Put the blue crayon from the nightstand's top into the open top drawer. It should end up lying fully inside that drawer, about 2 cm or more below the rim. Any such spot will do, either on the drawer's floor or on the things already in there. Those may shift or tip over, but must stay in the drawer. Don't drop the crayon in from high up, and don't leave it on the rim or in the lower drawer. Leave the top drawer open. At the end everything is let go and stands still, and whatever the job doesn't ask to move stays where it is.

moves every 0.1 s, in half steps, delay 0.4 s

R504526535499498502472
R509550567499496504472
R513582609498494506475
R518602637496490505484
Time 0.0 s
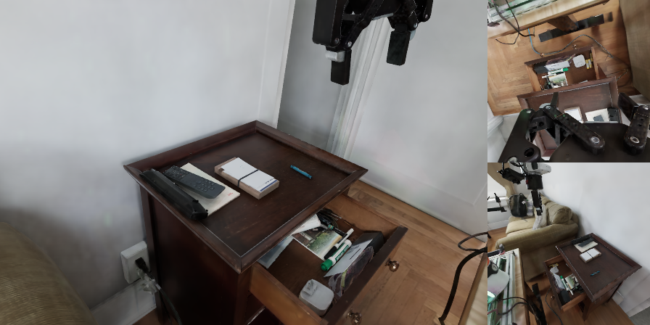C531 R538522336518598505415518451088e626424275

R519614650494488506494
R516618651492486506500
R512618652491486508500
R510616652493484508500
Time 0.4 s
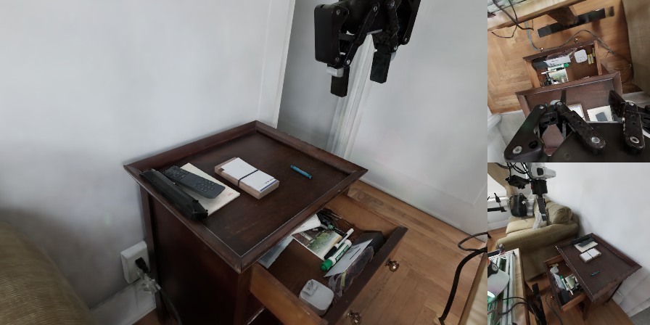C531 R539528345515599506415516450064e623423278

R507614655493484508500
R504612658495482509500
R503614660495484509500
R502618662495484509500
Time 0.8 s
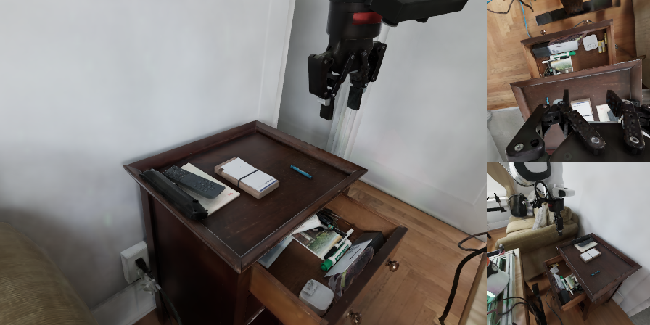C531 R542543364512599505417512446061e613420290

R502622662496484507500
R502626662496484507500
R499630652496486507500
R498630644496488507500
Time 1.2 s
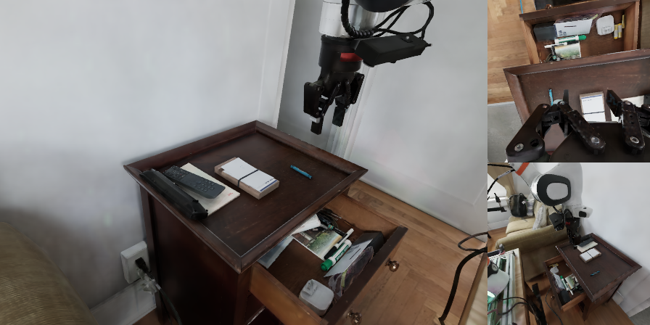C531 R546561387505600503420506440061e601423313

R495620620496492505500
R492608600499494504500
R490590574
R489574557
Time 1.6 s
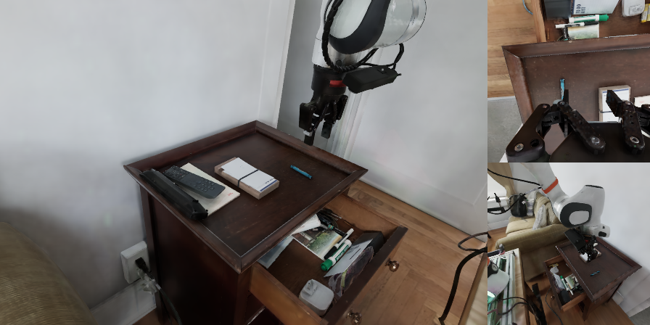C531 R548578407502600501424502435061e594433334

R490558541
R492546533
R496528528
R497514524
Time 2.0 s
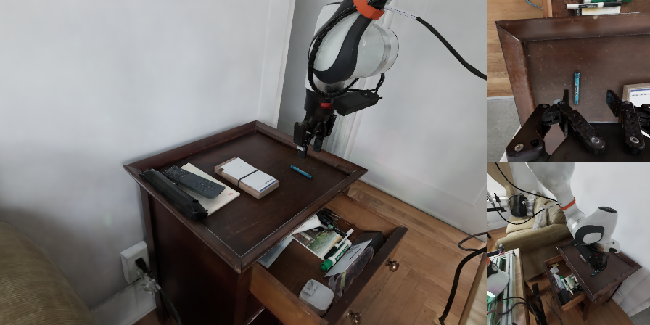C531 R549594418501600499425500434061e590444349

R497504522
R498500520
R499498516
R499500510
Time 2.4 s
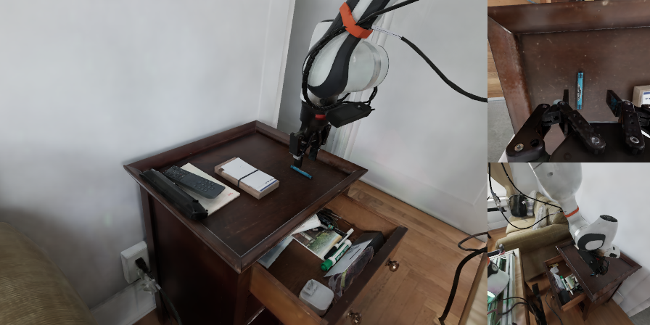C531 R548601420500600499425499434061e588450354

R499502504
hold
hold
hold
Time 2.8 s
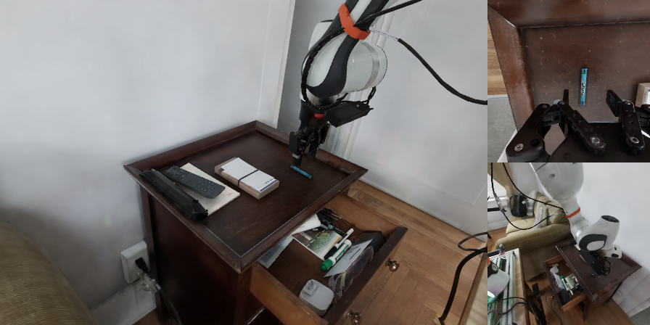C531 R548601423500600500426500433061e588451355

hold
hold
hold
R502512501500500500473
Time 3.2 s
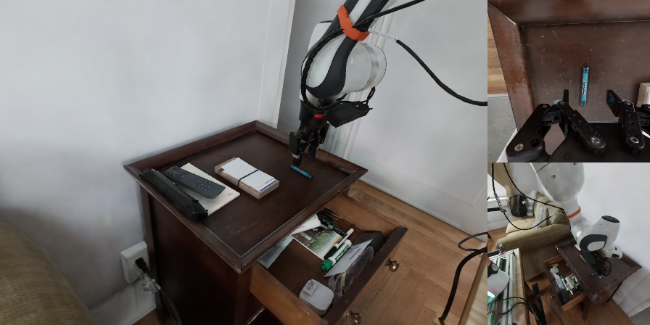C531 R548601423500600500426500432061e587451355

R500524500500500500473
R500534500500500500476
R499538502500500500486
R499534504500500500495
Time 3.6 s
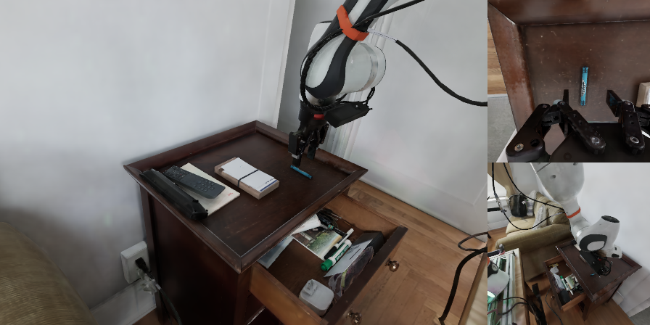C531 R548601423500600500426500433059e587451355

R499528504
R496522505
R497516503
R497510503
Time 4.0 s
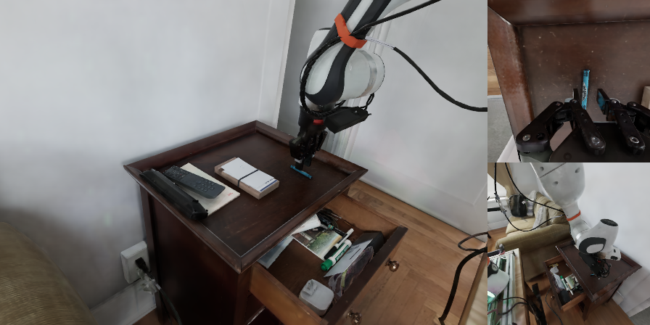C531 R548604423500600500426500433033e586453356

R497506503
hold
hold
hold
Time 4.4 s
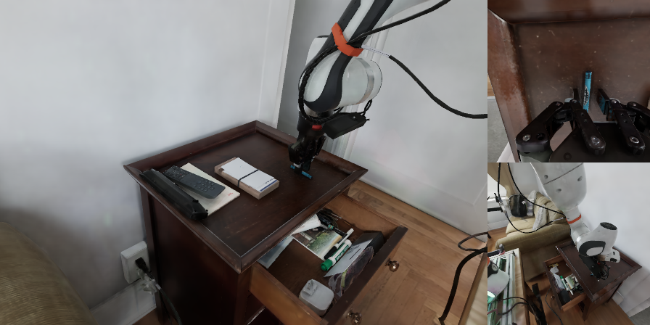C531 R548608423500600500426500433033e586456358

hold
hold
R500502500500500500467
R500502500500500500467
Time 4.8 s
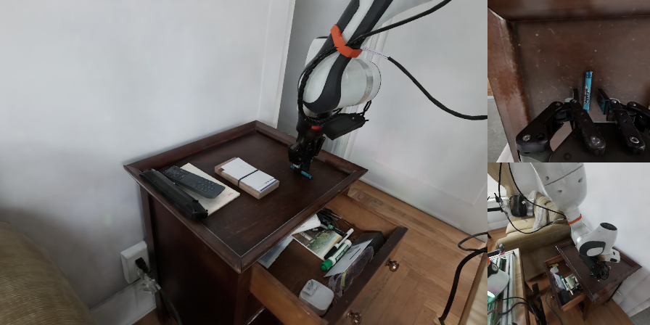C531 R548609423500600500426500433033e585456358

R502502501500500500470
R502500501500500500480
R502500501500500500489
R502498501500500500493
R502480501500500500493
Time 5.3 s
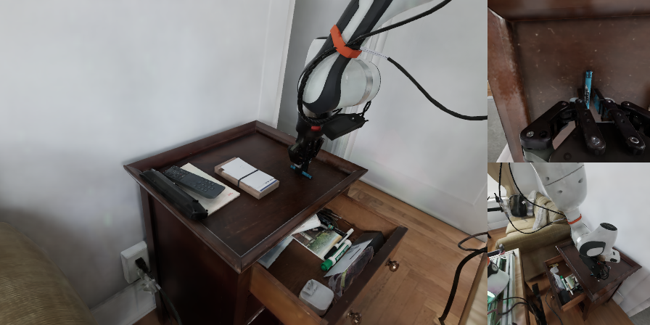C531 R548609423500600500426500433016e585456358

R502460501500500500493
R502420488
R504382472499500502493
R511372416501498503493
R518376359503496505493
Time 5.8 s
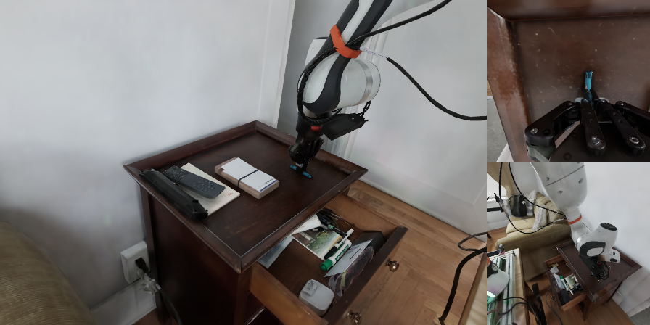C531 R548609423500600500426500433007e585457358

R526410307504496508493
R530440281505496510493
R533464270507498511493
R535474272509500511493
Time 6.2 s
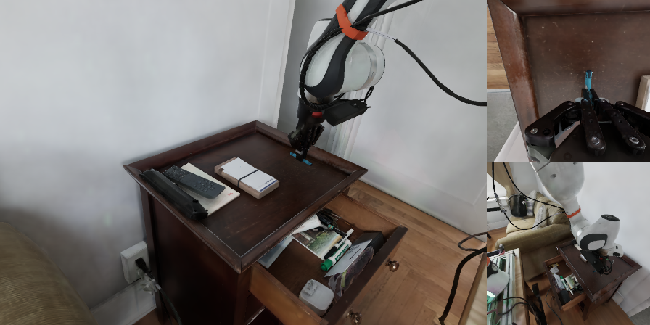C531 R546598423498600503427501432007e587449353

R535476278510500509493
R534476282510500509493
R530506302508500507493
R526536322506502506493
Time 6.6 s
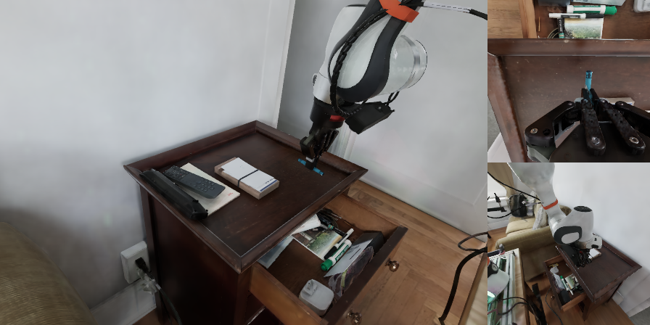C531 R547592398493600506430500429007e591437340

R516586381
R507630437
R502654486
R500666513499506497493
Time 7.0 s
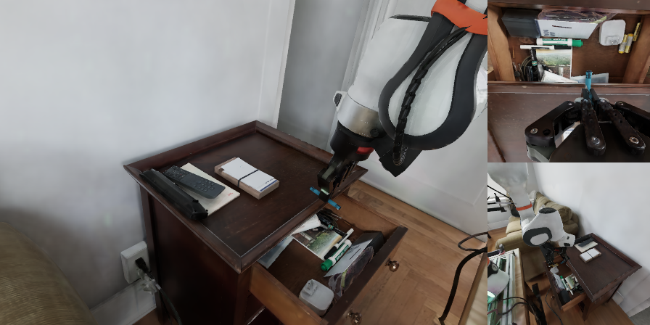C531 R549593368488599511431500427007e587433331

R494652519499506497493
R490632518
R488606513
R488584511
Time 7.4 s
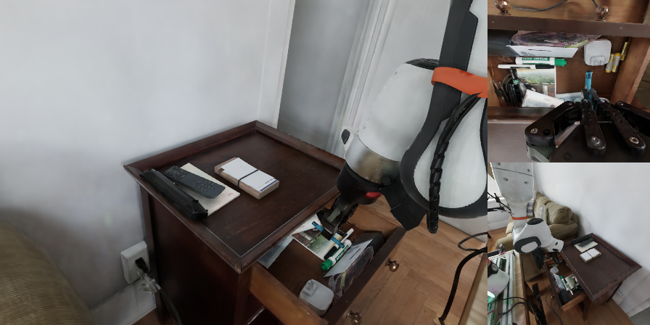C531 R549606357486598512432499427007e573443335

R491564508
R492550506
R494538505
R495532503
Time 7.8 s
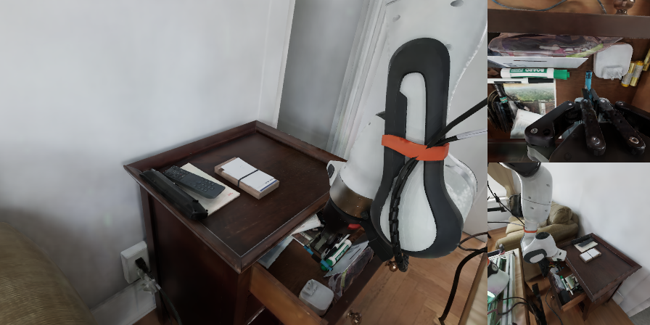C531 R548625359488599511431500428007e563462346

R497520501
R498512499
R499504497
hold
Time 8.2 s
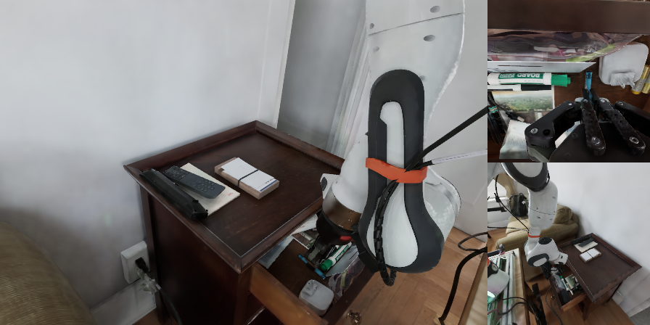C531 R547632360488599511431500428007e560470349

R501498496
R502498494
R502498494
R502498494
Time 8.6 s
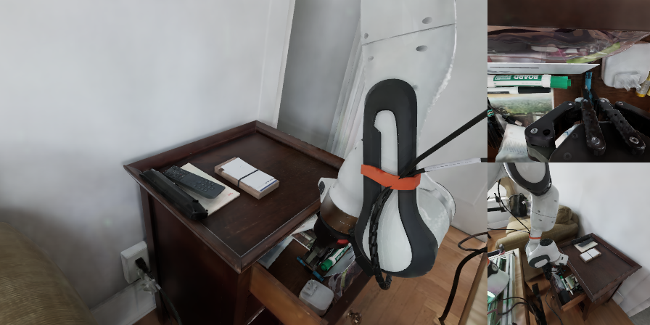C531 R547635361488599512431500428007e559473350

R502498494
R502496494
R502496494
R502496494
R501496496
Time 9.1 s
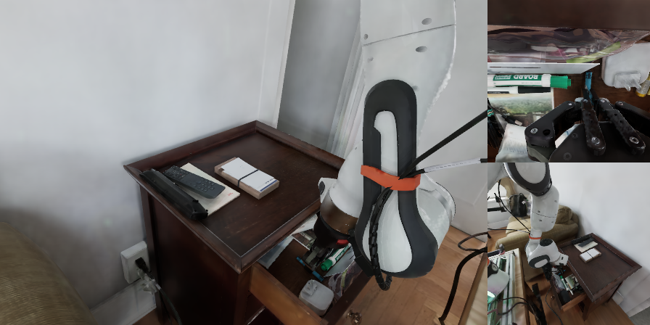C531 R547635361487598512431500428007e559473350

hold
hold
hold
hold
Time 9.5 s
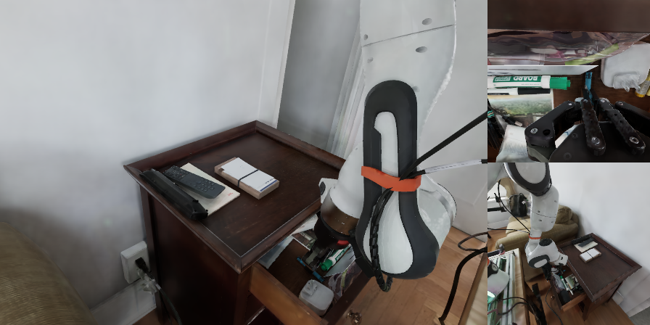C531 R547635360487598512430500429007e559473349

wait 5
R500498500500500500516
R500498500500500500516
R501494498500500500516
R501492498500500500506
R503474497
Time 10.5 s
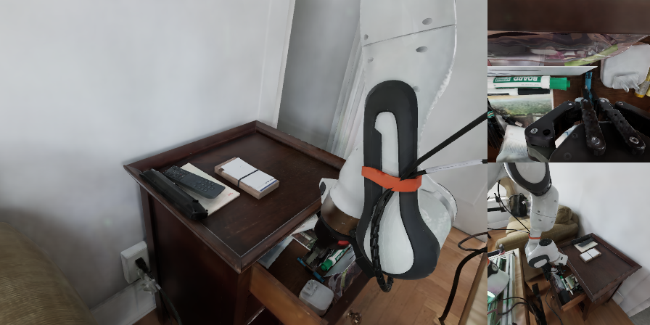C531 R547635360487598512430500429007e559473349

R504460495
R509424490
R513394485
R519364481
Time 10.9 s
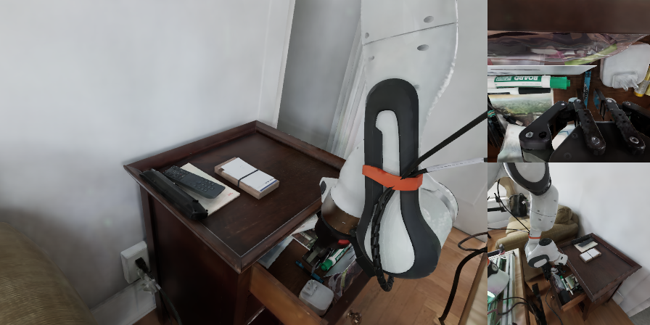C531 R547634360487598512430500429023e559472349

R522346475
R525350474
R522360475
R519390479
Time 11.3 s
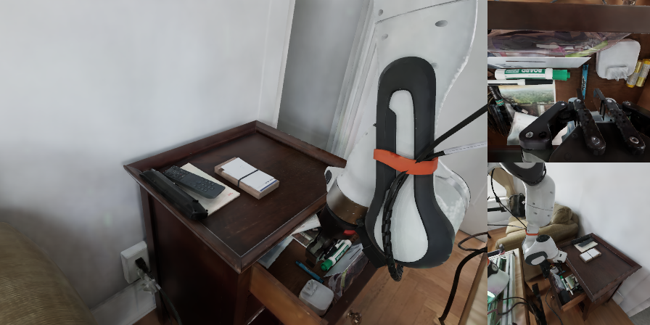C531 R547625360486598513430500429023e562463346

R516418482
R510450486
R507476492
R502492494
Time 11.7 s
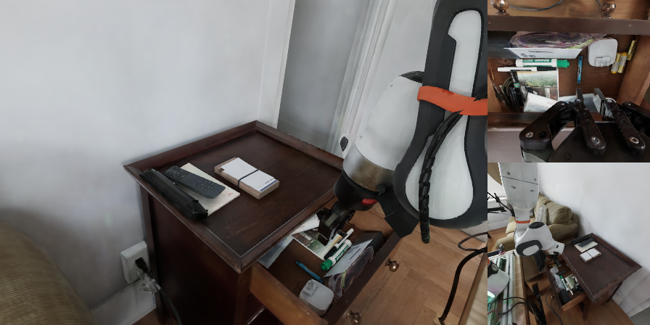C531 R550606358486598513430500429023e572444336

hold
hold
R496502499
R496502501
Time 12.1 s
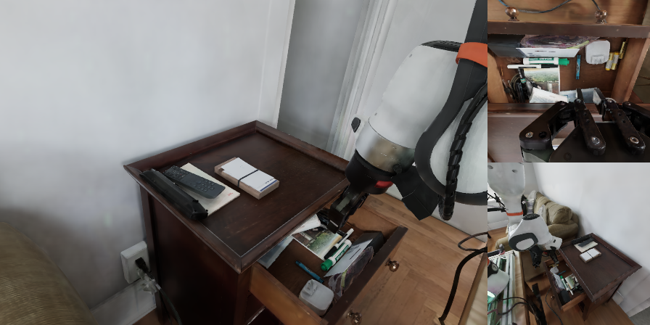C531 R551597356486598513430500429023e580435329

R493500502
R492500504
R494500505
R496500505
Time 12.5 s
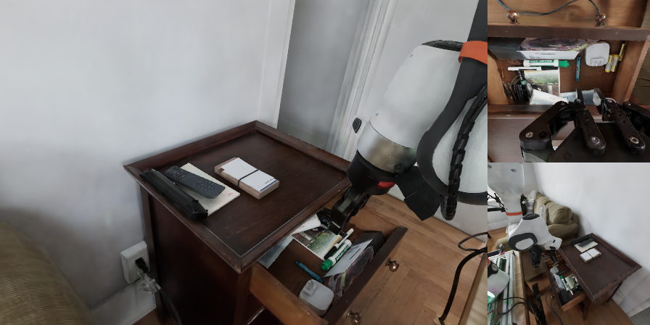C531 R552597355487598512430500429023e580435329

hold
hold
hold
hold
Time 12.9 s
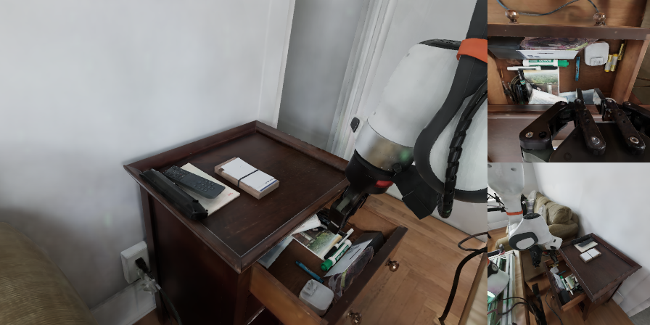C531 R551597356487598512430500429023e581434328

hold
hold
hold
hold
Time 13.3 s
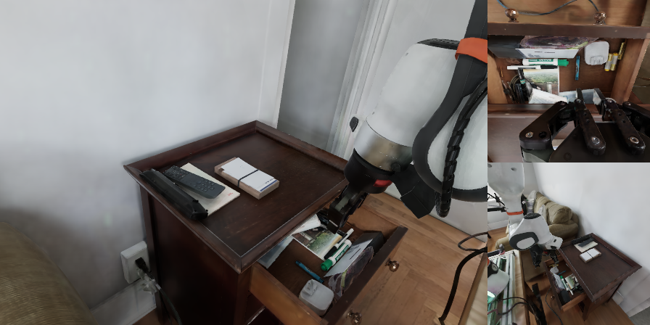C531 R551597356487598512430500429023e581434328

hold
hold
hold
hold
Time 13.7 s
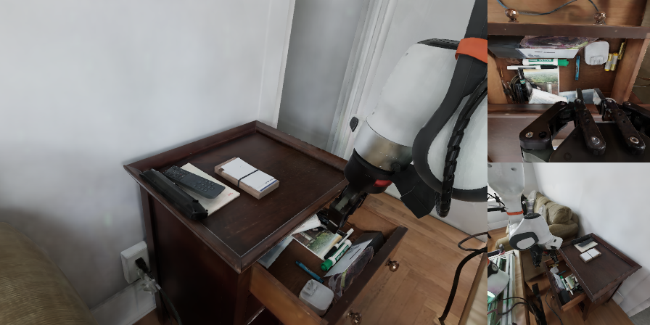C531 R551597356487598512430500429023e581434328

hold
hold
hold
hold
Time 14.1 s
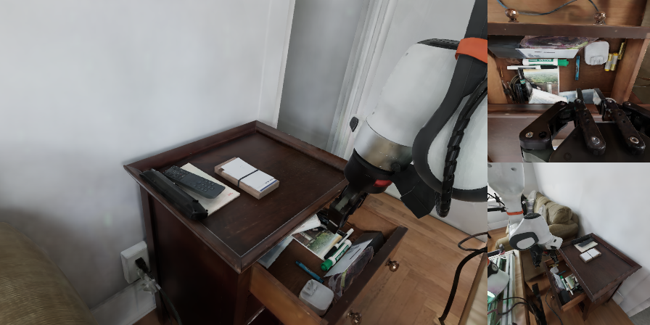C531 R551597356487598512430500429023e581434328

done
